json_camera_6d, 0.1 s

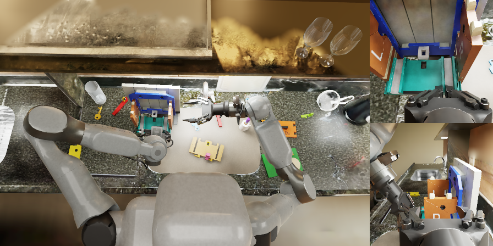R -2 -48 1078, -97 6 24, 3 -95 33, 76. L -105 36 1180, 1 -23 97, 100 6 1, 7. Camera 1217, 1 -33 -94
{"right": {"position": [-0.002, -0.048, 1.078], "rotation": [-0.246, -0.322, -0.914, 0.026, -0.945, 0.326], "gripper": 0.076}, "left": {"position": [-0.105, 0.036, 1.180], "rotation": [0.060, -0.971, -0.231, 0.998, 0.060, 0.006], "gripper": 0.007}}

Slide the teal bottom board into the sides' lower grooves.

{"right": {"position": [-0.002, -0.048, 1.078], "rotation": [-0.247, -0.323, -0.914, 0.026, -0.945, 0.327], "gripper": 0.076}, "left": {"position": [-0.105, 0.031, 1.183], "rotation": [0.055, -0.972, -0.229, 0.998, 0.055, 0.005], "gripper": 0.000}}
